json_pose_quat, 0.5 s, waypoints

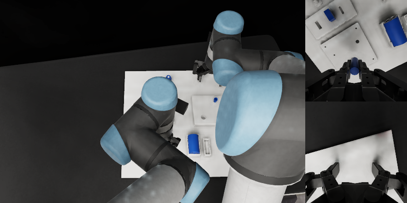R 628 -293 18, 0 0 -100, -45 -89 0, 65. L 421 -59 74, 0 0 -100, -65 -76 0, 15. Camera 116 16 900, 47 -9 -88, -20 -98 0
{"right": {"position": [0.628, -0.293, 0.018], "rotation": [0.000, 0.973, -0.230, 0.002], "gripper": 0.065}, "left": {"position": [0.421, -0.059, 0.074], "rotation": [0.002, -0.938, 0.346, 0.001], "gripper": 0.015}}

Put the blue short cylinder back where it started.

{"right": {"position": [0.627, -0.293, 0.027], "rotation": [0.000, 0.973, -0.230, 0.001]}, "left": {"position": [0.421, -0.060, 0.076], "rotation": [0.000, -0.938, 0.346, 0.000], "gripper": 0.000}}
